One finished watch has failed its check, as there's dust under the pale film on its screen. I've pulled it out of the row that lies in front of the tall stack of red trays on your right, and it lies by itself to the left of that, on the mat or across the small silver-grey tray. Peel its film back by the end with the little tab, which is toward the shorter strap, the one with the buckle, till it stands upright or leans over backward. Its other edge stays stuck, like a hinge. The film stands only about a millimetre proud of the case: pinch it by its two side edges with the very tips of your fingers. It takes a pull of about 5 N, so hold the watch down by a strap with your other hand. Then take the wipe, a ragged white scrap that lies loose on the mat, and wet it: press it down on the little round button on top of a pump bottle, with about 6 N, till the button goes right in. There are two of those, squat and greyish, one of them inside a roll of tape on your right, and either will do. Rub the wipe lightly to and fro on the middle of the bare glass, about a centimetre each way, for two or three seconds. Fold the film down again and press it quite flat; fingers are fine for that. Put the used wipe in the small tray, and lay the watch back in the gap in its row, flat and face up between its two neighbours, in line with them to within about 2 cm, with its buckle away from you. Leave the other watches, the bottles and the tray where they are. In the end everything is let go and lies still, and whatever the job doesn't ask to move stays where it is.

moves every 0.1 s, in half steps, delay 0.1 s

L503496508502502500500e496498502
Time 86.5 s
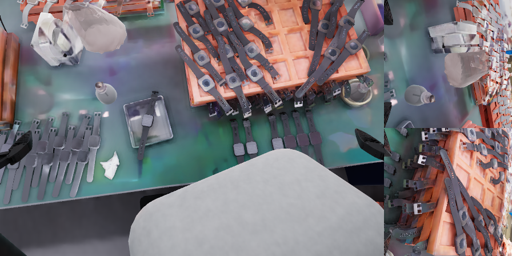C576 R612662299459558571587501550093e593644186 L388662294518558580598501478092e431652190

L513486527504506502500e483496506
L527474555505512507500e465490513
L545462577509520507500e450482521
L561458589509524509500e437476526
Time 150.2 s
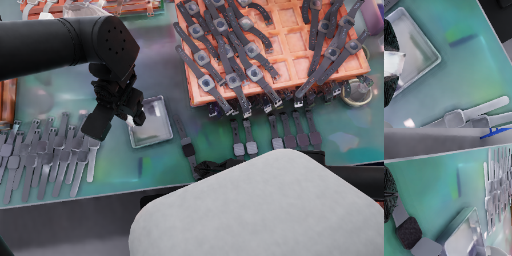C576 R503719270416553513516501599000e622628251 L455688302491599488408496538030e426564272

L524504480496508502490
L524504478498506502490
L524504478498506502490e502510504
L524504480496506500490e502512504
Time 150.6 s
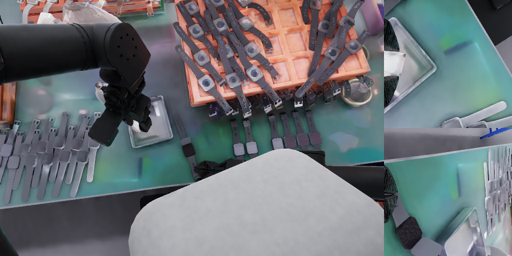C576 R503719270416553513516501599000e622628251 L460690297489598486410496543030e429565274

L526504479496506500490
L524504478498506500490
L524504478498508500490
L515502487
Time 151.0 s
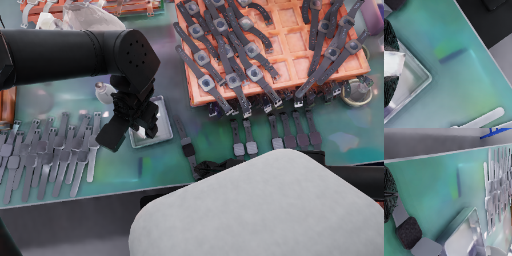C576 R503719270416553513516501599000e622628251 L464691294489598485411497546030e430566274

L515502489498504502490e500516504
L520504486498504502490e500520504
L526506481496506500490
L524506480496506500490
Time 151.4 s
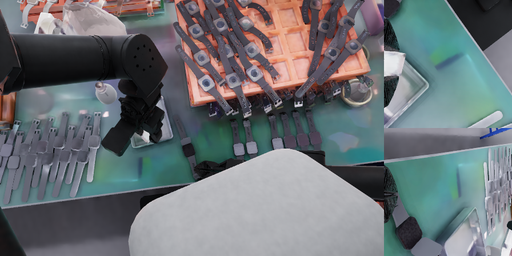C576 R503719270416553513516501599000e622628251 L467692290487598483413497550030e431569275

L524506478498506500490
L522506480498506502490
L524504478496508502490
L515502487e496522502
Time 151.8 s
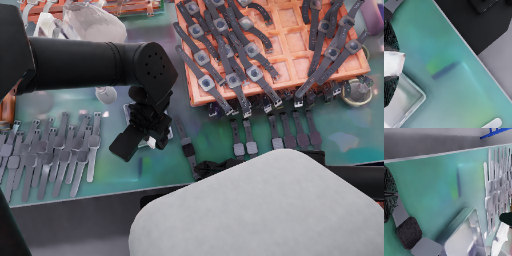C576 R503719270416553513516501599000e622628251 L471694286486597482415497553030e433570276

L513502489498504500490e490526501
L522506484498504500490
L524506482498506500490
L524506478496506500490
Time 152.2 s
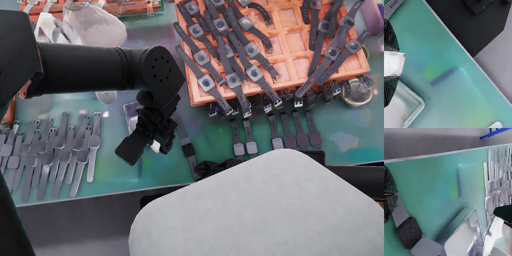C576 R503719270416553513516501599000e622628251 L474695284484597481417497556030e434574277

L522506480496506502490
L524506482498506502490e504528504
L521506486498506500490e498532502
L520504486
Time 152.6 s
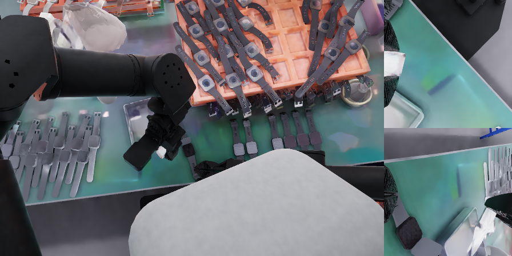C576 R503719270416553513516501599000e622628251 L478697279482596479420498560030e437577278

L515502491500504500490
L513502489
L516502485498504502490e500526500
L513502489e498530500
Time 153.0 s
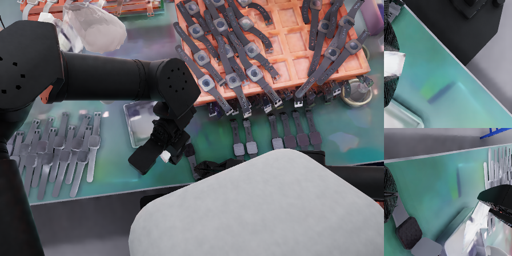C576 R503719270416553513516501599000e622628251 L480698277480596480422497563030e437580279

L517504490496502498490
L513502493
L513502495498502500490
L513500493
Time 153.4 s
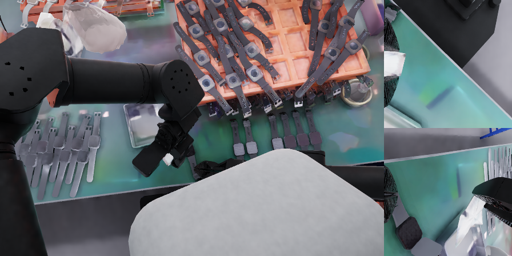C576 R503719270416553513516501599000e622628251 L482699275481596478423499564030e437584279

L511500493500502500490e494524497
L507500495e490528497
L511502491498502498490
L511500493
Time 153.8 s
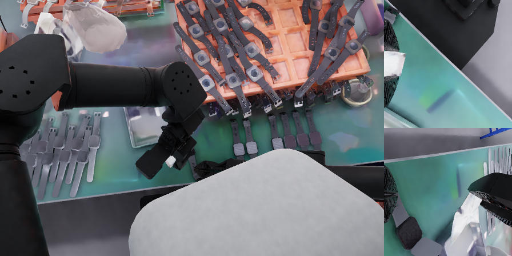C576 R503719270416553513516501599000e622628251 L484699273480596478424499564030e437588279

L509500495498504500490
L509500495e502522498
L511500495e498524498
L511502493498500500490
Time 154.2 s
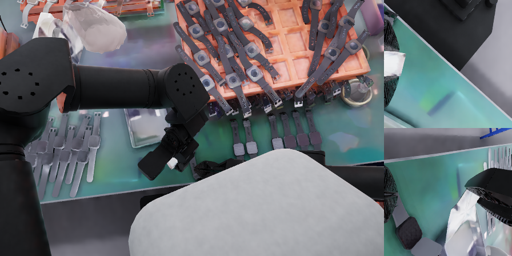C576 R503719270416553513516501599000e622628251 L485700272479595478425499566030e438589279

L511500495
L506500497
Le496514498
Le496514498
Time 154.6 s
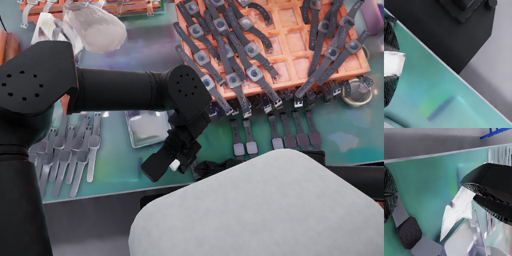C576 R503719270416553513516501599000e622628251 L486700271479595478425499566030e438591279

L504498500
L504496502
L502496502
L500498502
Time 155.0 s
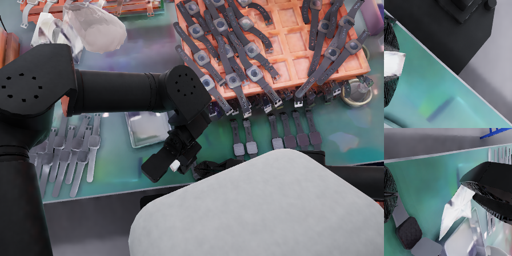C576 R503719270416553513516501599000e622628251 L486700271479595477425500566030e438593278

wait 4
L502510502
R500502500500502500500 L502522502
R500504500 L504530498
R500504498 L504528496
